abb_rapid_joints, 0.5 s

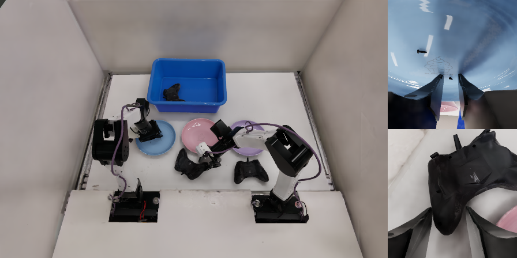R joints 43 104 54 -22 -59 -70, 156 17 39, -47 73 -49, 84 54 0, 46. L joints -2 102 60 -46 8 -112, 319 238 19, 4 -14 -99, 94 35 -1, 23. Camera -175 39 967, 49 2 -87, 3 -100 -1
T_ROB_R: MoveAbsJ [43.3,103.8,53.9,-22.2,-58.9,-70.0], vmax, fine, tool0;
T_ROB_R: g_MoveTo 45.6;
T_ROB_L: MoveAbsJ [-1.9,101.7,60.2,-46.1,7.9,-112.4], vmax, fine, tool0;
T_ROB_L: g_MoveTo 23.3;

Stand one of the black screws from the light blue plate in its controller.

T_ROB_R: MoveAbsJ [43.3,103.9,53.9,-22.2,-59.2,-70.0], vmax, fine, tool0;
T_ROB_R: g_MoveTo 42.2;
T_ROB_L: MoveAbsJ [-2.1,102.2,60.6,-46.1,7.4,-112.1], vmax, fine, tool0;
T_ROB_L: g_MoveTo 12.9;
